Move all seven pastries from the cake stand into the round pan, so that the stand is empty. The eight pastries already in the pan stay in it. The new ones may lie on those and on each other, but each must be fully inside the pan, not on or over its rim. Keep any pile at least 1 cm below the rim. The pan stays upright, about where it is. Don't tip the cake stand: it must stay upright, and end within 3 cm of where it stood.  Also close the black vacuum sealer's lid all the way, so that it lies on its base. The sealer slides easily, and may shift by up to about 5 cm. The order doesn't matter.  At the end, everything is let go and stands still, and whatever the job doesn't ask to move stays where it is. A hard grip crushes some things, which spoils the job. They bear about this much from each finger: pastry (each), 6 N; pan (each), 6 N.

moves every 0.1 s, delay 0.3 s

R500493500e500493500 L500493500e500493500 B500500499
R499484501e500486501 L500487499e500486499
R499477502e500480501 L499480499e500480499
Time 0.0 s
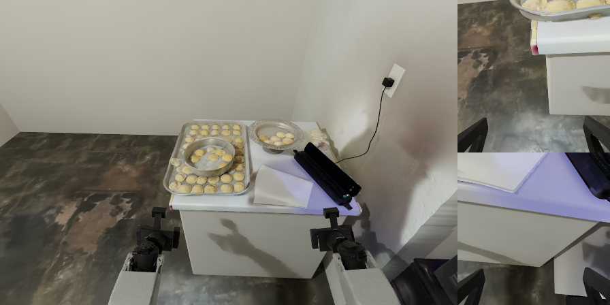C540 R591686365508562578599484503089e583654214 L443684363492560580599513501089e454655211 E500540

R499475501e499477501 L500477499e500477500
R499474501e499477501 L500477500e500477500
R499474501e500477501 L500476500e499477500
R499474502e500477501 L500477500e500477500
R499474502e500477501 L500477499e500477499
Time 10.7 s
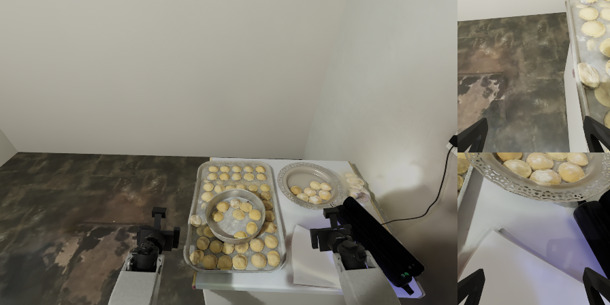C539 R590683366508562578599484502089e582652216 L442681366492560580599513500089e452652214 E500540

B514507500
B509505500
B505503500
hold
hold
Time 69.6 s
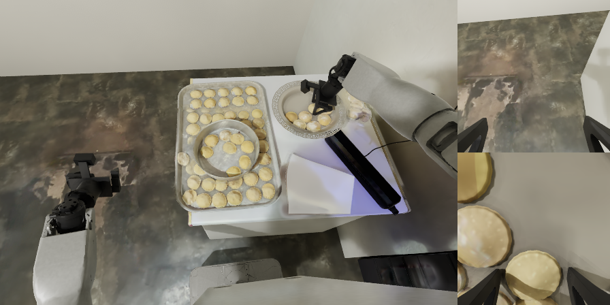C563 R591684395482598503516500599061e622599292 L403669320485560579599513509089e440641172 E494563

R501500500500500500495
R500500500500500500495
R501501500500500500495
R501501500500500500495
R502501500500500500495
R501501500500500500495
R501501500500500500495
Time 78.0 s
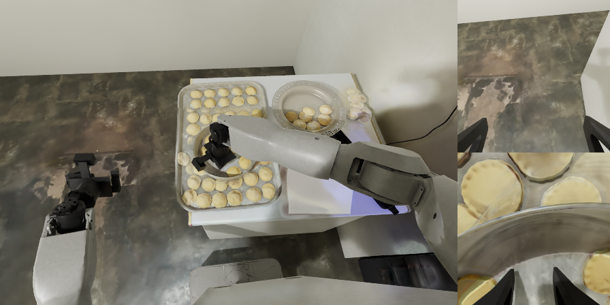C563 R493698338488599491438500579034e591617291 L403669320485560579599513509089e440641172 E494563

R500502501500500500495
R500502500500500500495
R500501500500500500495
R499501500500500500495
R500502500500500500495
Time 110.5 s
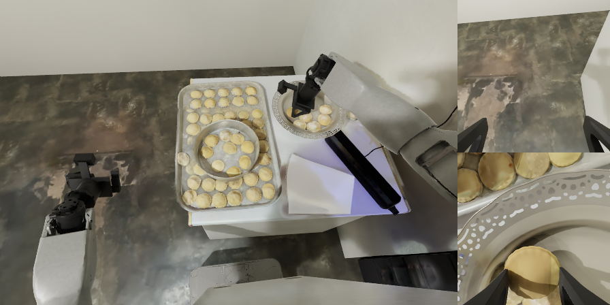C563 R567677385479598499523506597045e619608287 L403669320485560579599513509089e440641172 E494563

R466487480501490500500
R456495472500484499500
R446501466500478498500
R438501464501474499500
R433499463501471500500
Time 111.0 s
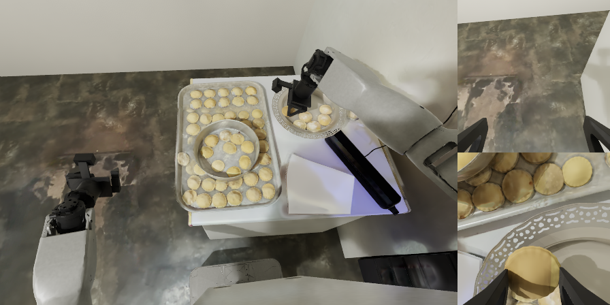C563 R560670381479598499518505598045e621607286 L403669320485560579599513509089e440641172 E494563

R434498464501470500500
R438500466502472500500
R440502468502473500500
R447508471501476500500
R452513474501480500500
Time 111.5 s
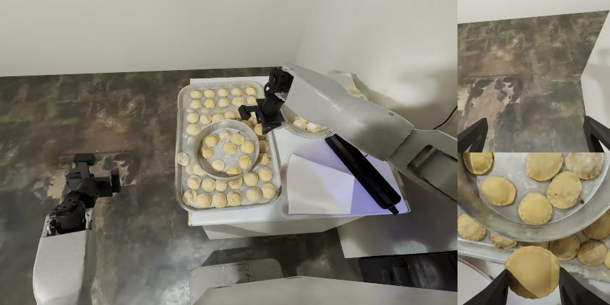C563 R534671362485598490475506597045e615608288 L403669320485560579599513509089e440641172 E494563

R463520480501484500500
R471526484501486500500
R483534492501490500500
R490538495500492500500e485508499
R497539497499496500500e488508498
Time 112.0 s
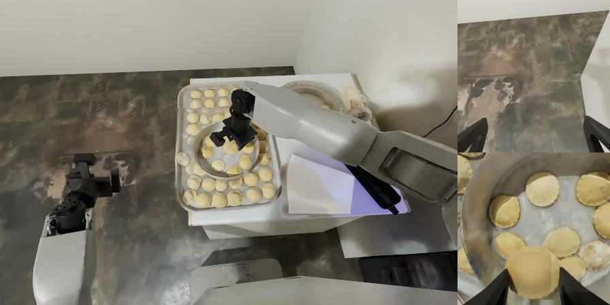C563 R510676347490599487440504580045e603611292 L403669320485560579599513509089e440641172 E494563

R500536498
R499525501
R498521499
R496513498
R496508498
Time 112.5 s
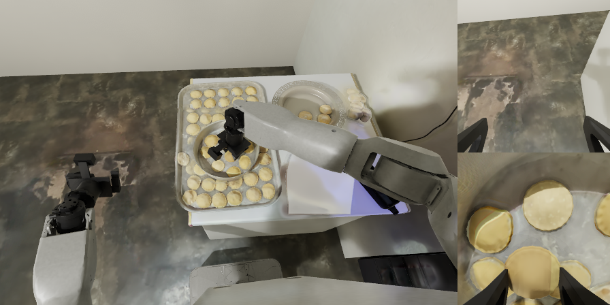C563 R507693346492599487432504573045e597615291 L403669320485560579599513509089e440641172 E494563

R498505499
R499504499
R498503499
R498503499
R498503499
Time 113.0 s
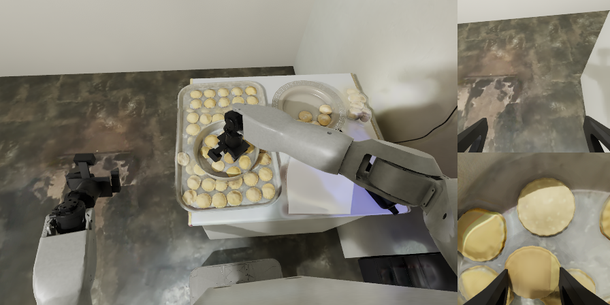C563 R506697346491599487432504573045e595616290 L403669320485560579599513509089e440641172 E494563

R498503499
R499503499
R500502500
hold
hold
hold
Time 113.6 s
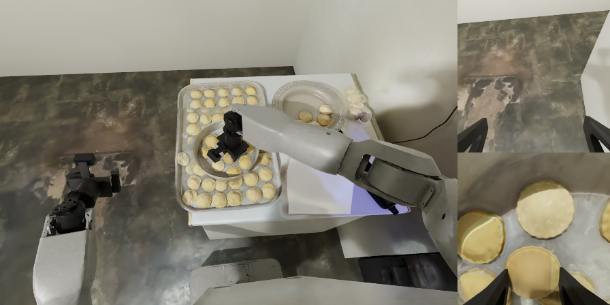C563 R505697346491599487431504573045e595616290 L403669320485560579599513509089e440641172 E494563

R500502500501500500514
R500502500501500500509
hold
hold
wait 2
R500495499
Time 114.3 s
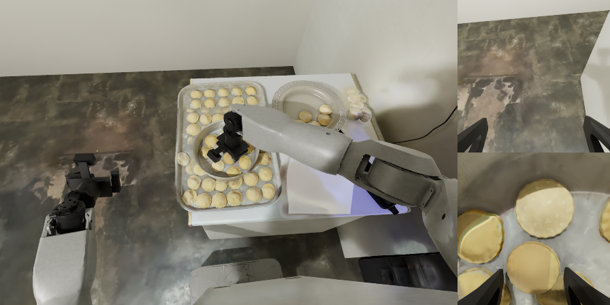C563 R505697346491599488431503573055e595616290 L403669320485560579599513509089e440641172 E494563

R500488500
R500473501
R502463502
R506455508501499500500
R509453512502496499500
R520461516503495499500
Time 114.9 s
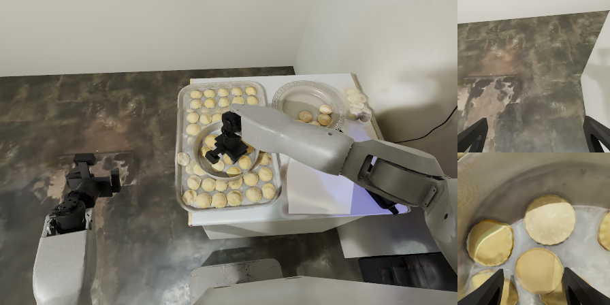C563 R504694343492599486431504572054e596616290 L403669320485560579599513509089e440641172 E494563

R529468520503494499500
R546478526503493498510
R557484532503492497510
R565491536504490496507e536474504
R569495538505489496500e535474502
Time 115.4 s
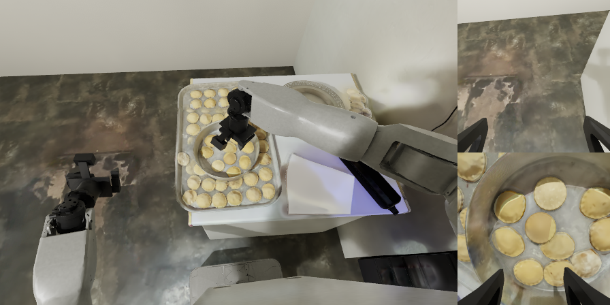C563 R511673348494599488424503565056e605607295 L403669320485560579599513509089e440641172 E494563

R571496541505488497500
R571496541505489498500
R571499538505490497500
R569499536505490497500
R563500533504492497500
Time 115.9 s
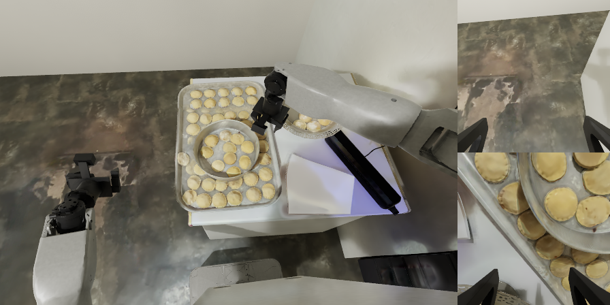C563 R541670364500600494412503548064e620597295 L403669320485560579599513509089e440641172 E494563

R558500530503494498500
R548504526502496499500
R542508522
R530515515
R519520510
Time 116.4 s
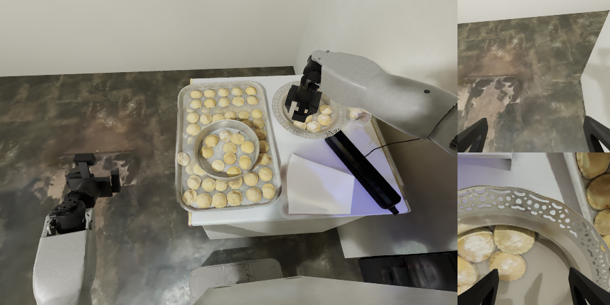C563 R570670380503600500406503534064e629590293 L403669320485560579599513509089e440641172 E494563

R508520505
R499518502
R496514499
R497509499
R500504500
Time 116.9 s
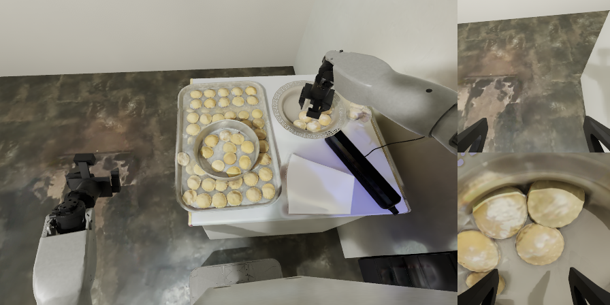C563 R583676386504600502406503535064e629590293 L403669320485560579599513509089e440641172 E494563

R501501501
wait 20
R500502500
hold
hold
hold
hold
R500505500
R499507500
R499508500
R497509499
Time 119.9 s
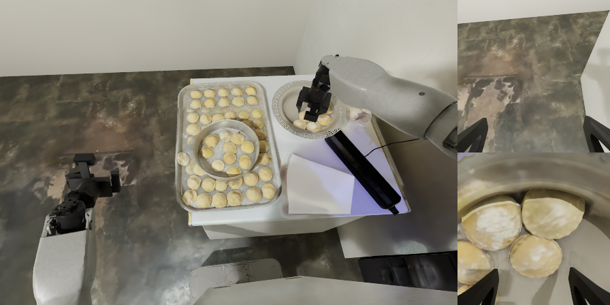C563 R581679386504600502406503534064e628592293 L403669320485560579599513509089e440641172 E494563

R497510498
R498509498
R499508498
R499507499
R499506499e500497503
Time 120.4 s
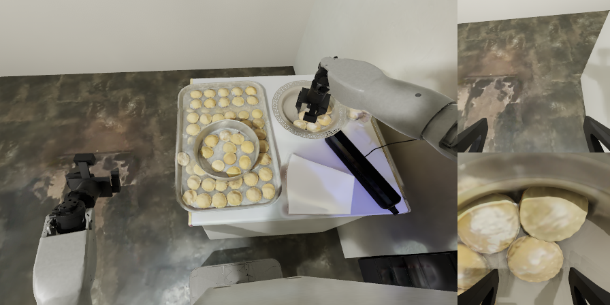C563 R581681386504600502406503534064e627592294 L403669320485560579599513509089e440641172 E494563

R498505499e501496503
R499503500
R499502501
R499504501
R499504501
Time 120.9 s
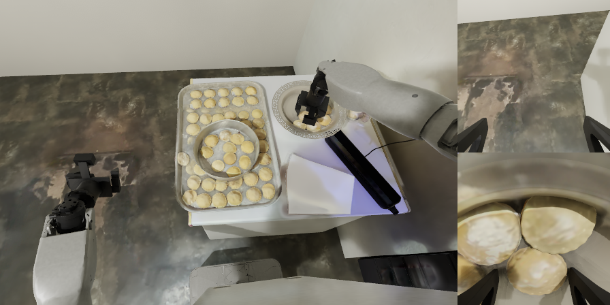C563 R581684386504600501406503533064e626592294 L403669320485560579599513509089e440641172 E494563

R498505500
R498505499
R498505499
R499506499
R499506499e500498502
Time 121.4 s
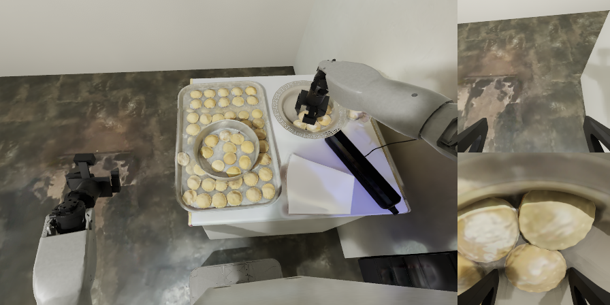C563 R581684386504600502406503534064e626592295 L403669320485560579599513509089e440641172 E494563

R500500500
R500500500
hold
R499502499
R499502499500500500495
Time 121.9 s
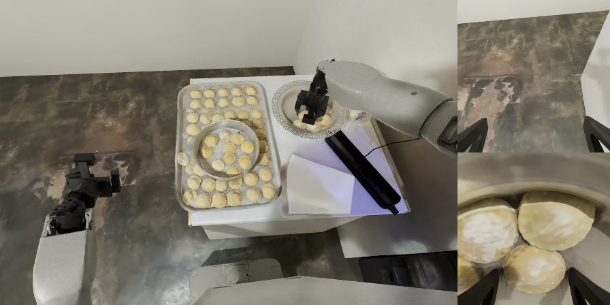C563 R581684386504600502406503533064e626591295 L403669320485560579599513509089e440641172 E494563

R499502500500500500495
R499502500500500500495
R500502499500500500495
R500502499500500500495
R500502500500500500495
R500502500500500500495
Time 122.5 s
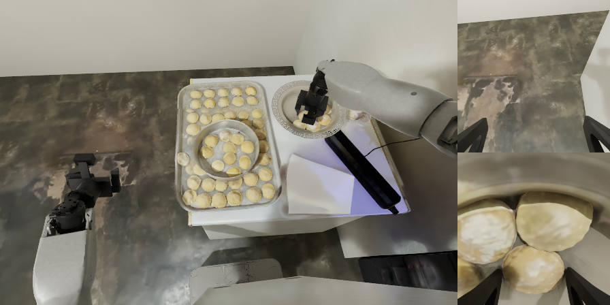C563 R581684386503600502406503533057e626591295 L403669320485560579599513509089e440641172 E494563

R500501500500500500495
R501501500500500500495
R501502500500500500495
R500502500500500500495
R499501500500500500495
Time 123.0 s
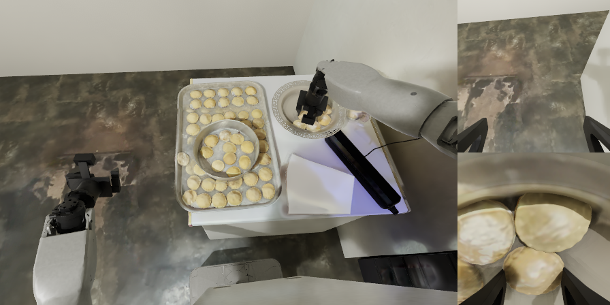C563 R580684386503600502406502533049e626591295 L403669320485560579599513509089e440641172 E494563

R500497500500500500509
R500494500
R499489500
R500486500
R500483502
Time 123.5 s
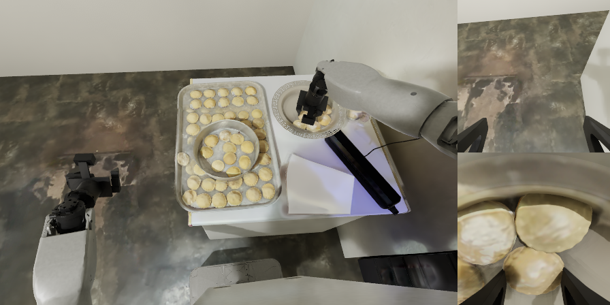C563 R581684386504600502406503533049e626591295 L403669320485560579599513509089e440641172 E494563

R500483503
R500489503
R500495502
hold
hold
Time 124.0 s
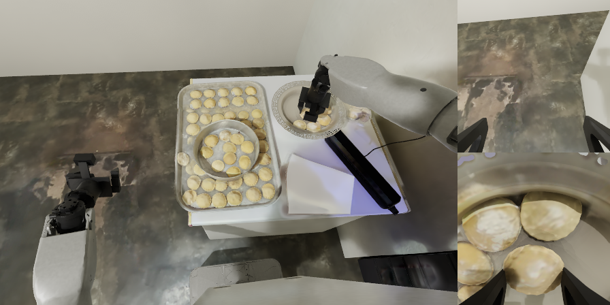C563 R581678385504600501406503533049e628588295 L403669320485560579599513509089e440641172 E494563

hold
R499494500
R498488500
R488482498
R480479497
R461484490499502502500
R449492485498504502500
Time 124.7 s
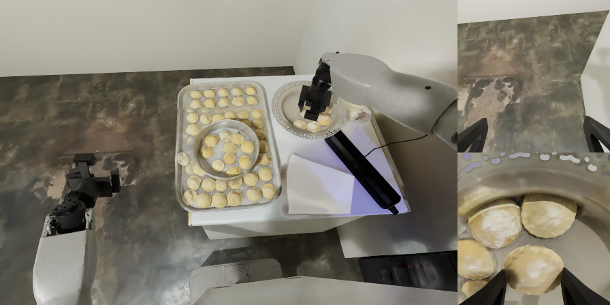C563 R580675384504600500406504533049e629587295 L403669320485560579599513509089e440641172 E494563

R435499480497505502500
R424501477496505503500
R421502476496506503500
R423504475496506503500
R425505475496507503500
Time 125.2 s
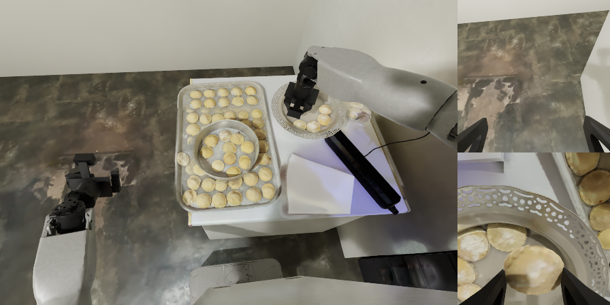C563 R561668379503600498409504541049e625588297 L403669320485560579599513509089e440641172 E494563

R426504475496507503500
R426504475496507503500
R426505475497507503500
R432510477497506502500
R438515478497505502500
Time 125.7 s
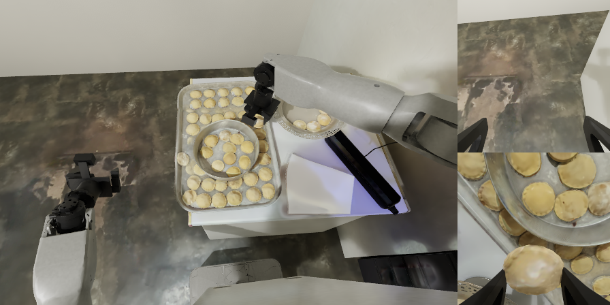C563 R527669367498600491415503553049e608594302 L403669320485560579599513509089e440641172 E494563

R451523482497504502500
R460529484498504502500
R475537489498503501500
R486542493
R495541497
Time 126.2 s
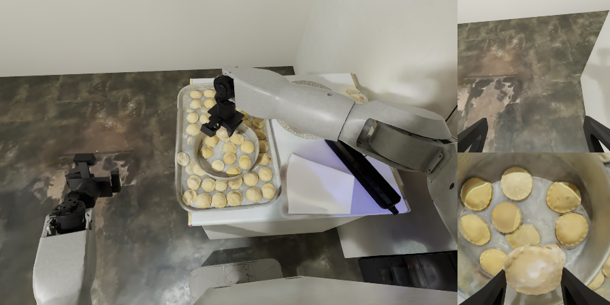C563 R500673358494599487420503560049e591600304 L403669320485560579599513509089e440641172 E494563

R498536497
R498526498
R498520499
R496512499
R496507499
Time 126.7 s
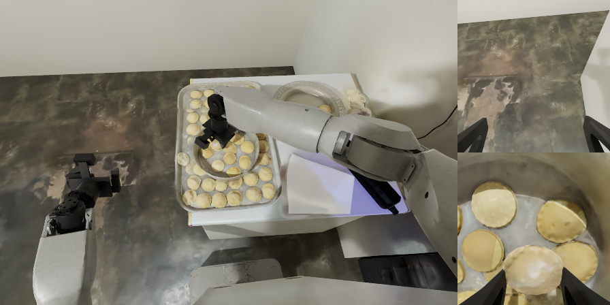C563 R494691356493599486422504563049e581607301 L403669320485560579599513509089e440641172 E494563

R498504499
R499503499
R499503499
R499503499
R499504499
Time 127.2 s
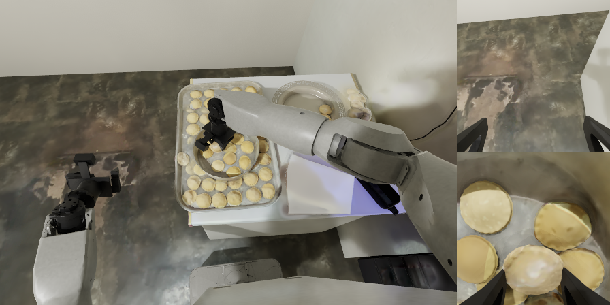C563 R493694356493599486422503563049e579608300 L403669320485560579599513509089e440641172 E494563

R499503499
R499502499
hold
hold
hold
hold
hold
hold
hold
R500502501
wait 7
R500501500500500500514
R500501500500500500509
hold
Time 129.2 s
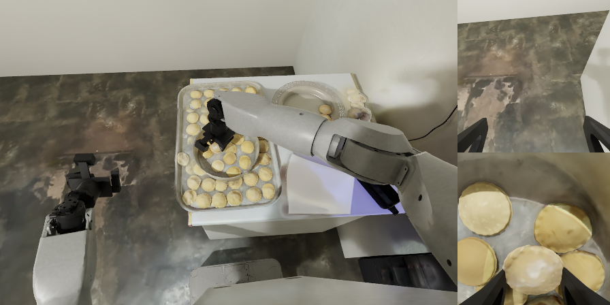C563 R493695356493599486422503563049e579609300 L403669320485560579599513509089e440641172 E494563

hold
hold
hold
R501495500
R501489500
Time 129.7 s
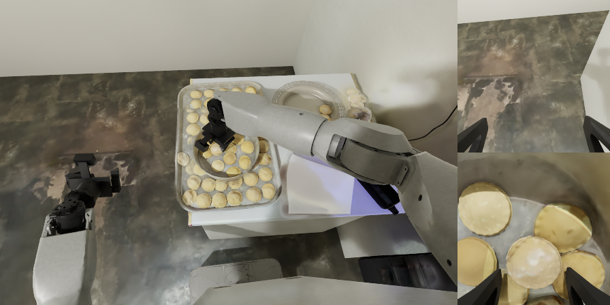C563 R493695356493599486422503563058e579608300 L403669320485560579599513509089e440641172 E494563

R500474499
R502463502
R508456507501503501500
R514457510502506501500
R530466510501509500500
R543475511500510499500
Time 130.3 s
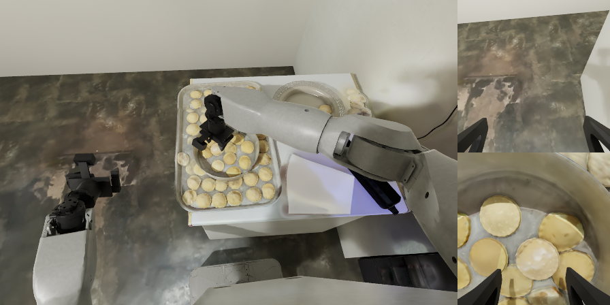C563 R492688353493599484421505562058e581607301 L403669320485560579599513509089e440641172 E494563

R560484516499514499500
R571491519500517499500
R578498519500520500500
R580504517499521500500
R580507515499522499500
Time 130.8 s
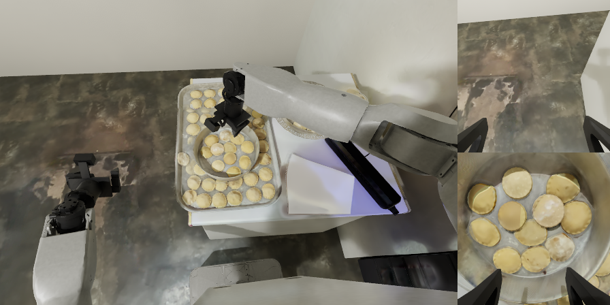C563 R504670358490599487431502572058e597601302 L403669320485560579599513509089e440641172 E494563

R578506515499522499500
R576504515499521500500
R576504516500521500500
R577505516500520499500
R578506514499518499500
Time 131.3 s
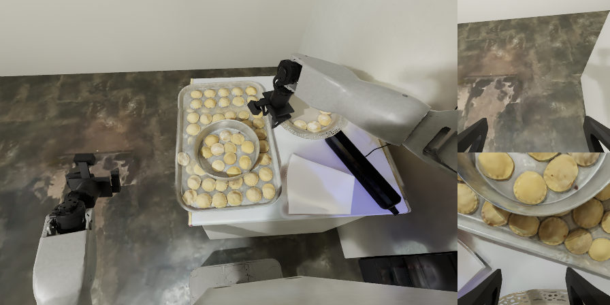C563 R543668369485599491464503593058e622598293 L403669320485560579599513509089e440641172 E494563

R571506513499515499500
R565505513499513499500e516500486
R554508511499508500500e510503490
R545514508499504500500
R530522503
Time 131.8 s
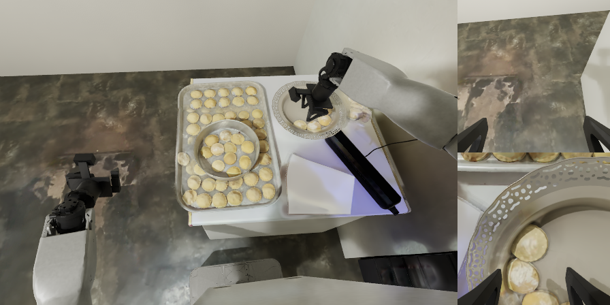C563 R575669377484599496491503600058e635594286 L403669320485560579599513509089e440641172 E494563

R520525501
R508523500
R500521498
R496514498
R497508499
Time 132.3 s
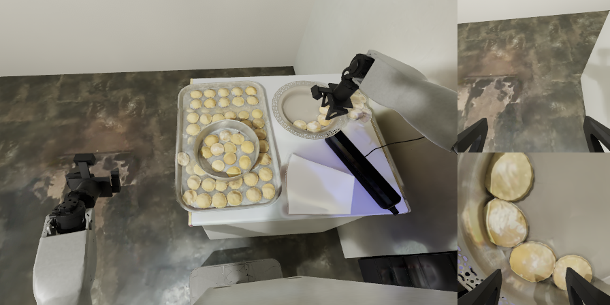C563 R596674382484599497499503600058e637595283 L403669320485560579599513509089e440641172 E494563

R499504500
R501503500
R501502500
hold
R501502500
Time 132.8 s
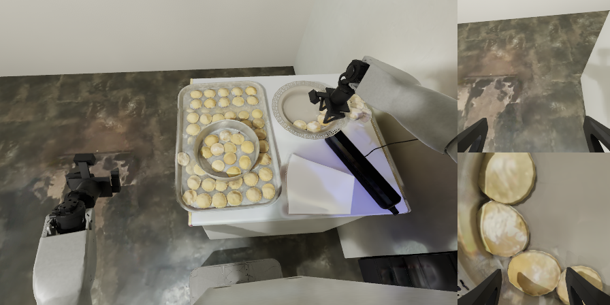C563 R595679381484599496499503600058e635597283 L403669320485560579599513509089e440641172 E494563

R500502500
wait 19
R500503500
R500504500
R500507500
R500509500
R500510499
R500509499
R500507499
R501506500
R501505500
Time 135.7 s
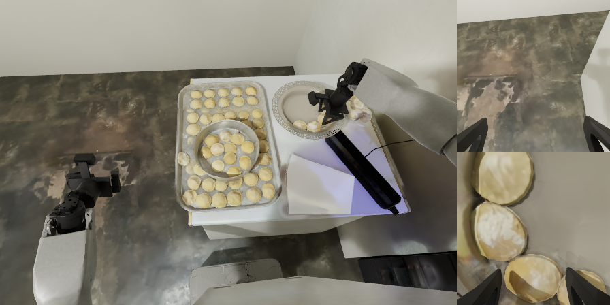C563 R595681381484599497499503600058e635598283 L403669320485560579599513509089e440641172 E494563

R501505500
R500505500
R500505500
R500504500
R500504500
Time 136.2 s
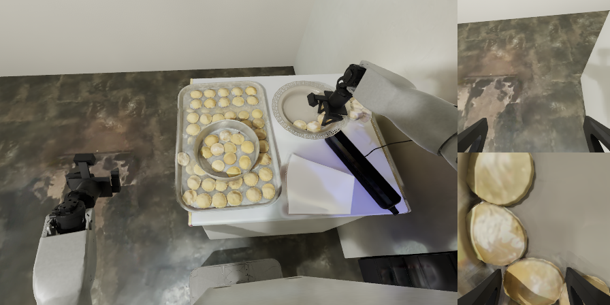C563 R595683381483599497499503600058e634599283 L403669320485560579599513509089e440641172 E494563

R501505499
R500505499
R500505499
R500500500
hold
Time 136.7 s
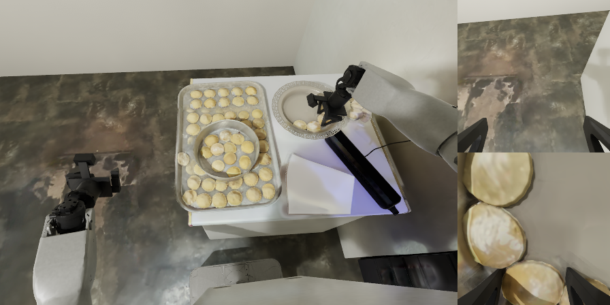C563 R595684381483599497499503600058e633599283 L403669320485560579599513509089e440641172 E494563

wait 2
R501500500
R501499500
R502500500
R503500501
R504501500
R504502500
R504502500
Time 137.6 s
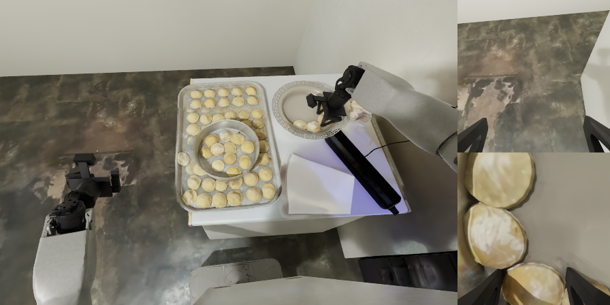C563 R595684381483599497499503600058e633599283 L403669320485560579599513509089e440641172 E494563

R504502500
R504502500
R503502500
R503501501
R502501501
R501502500
R501502500
R501502500
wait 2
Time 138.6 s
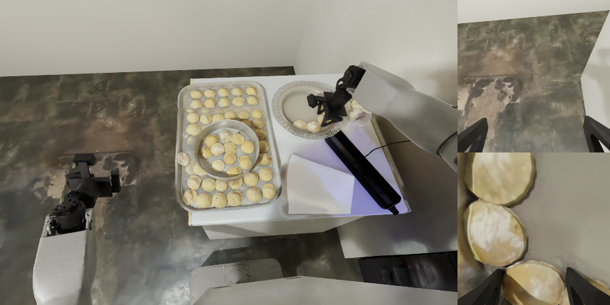C563 R596684381483598496499503600058e633599283 L403669320485560579599513509089e440641172 E494563

R501502500
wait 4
R501501500
R501500500
R502500500
R502500500
R501501500
R500501500
R500502500
R499503499
R499502499
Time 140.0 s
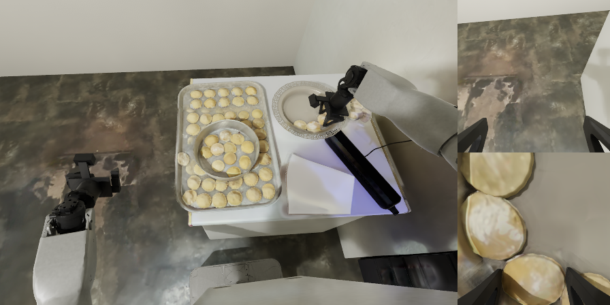C563 R597684381484599497499503600058e634599283 L403669320485560579599513509089e440641172 E494563

R499502500
hold
hold
R498501500
R498501500
R498501500
R498502500
R498501500
hold
hold
hold
hold
hold
hold
hold
R501502500
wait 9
R500502500
R500502500500500500495
R500502500500500500495
R500502500500500500495
R500502500500500500495
R500502500500500500495
R500502500500500500495
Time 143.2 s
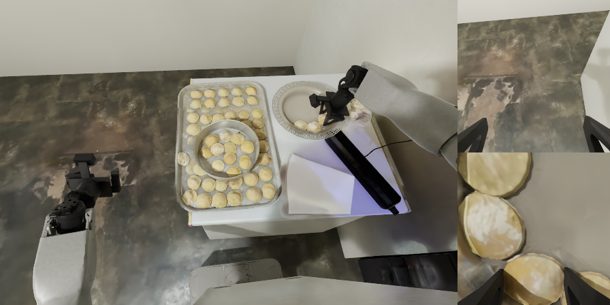C563 R598684382483599497499503600053e634599283 L403669320485560579599513509089e440641172 E494563

R500498500500500500509
R500494500
R500489500
R500486500
R501484501
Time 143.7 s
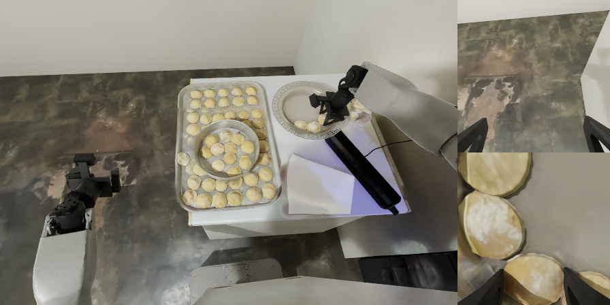C563 R598684381483599496498503600053e634598283 L403669320485560579599513509089e440641172 E494563

R501482502
R501488502
R500495501
hold
hold
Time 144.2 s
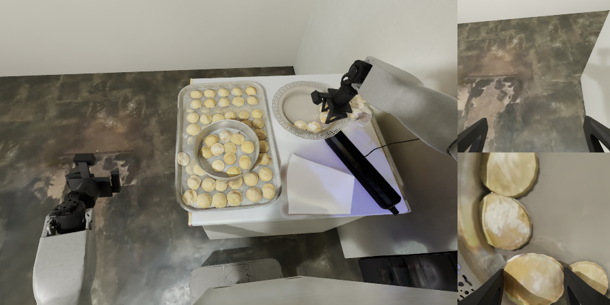C563 R597678381484599496498504600053e636597283 L403669320485560579599513509089e440641172 E494563

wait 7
R499495500
R498489499
R488485495
R480482494
R463486487501497500500
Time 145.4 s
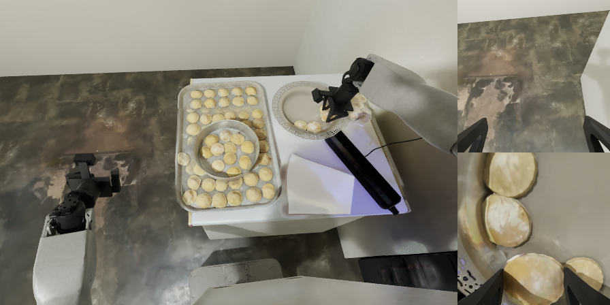C563 R597676380484599496498504600053e637596282 L403669320485560579599513509089e440641172 E494563

R452492482501496500500
R441498476500494500500
R433503473500492500500
R428506471500491501500
R427505470499491501500
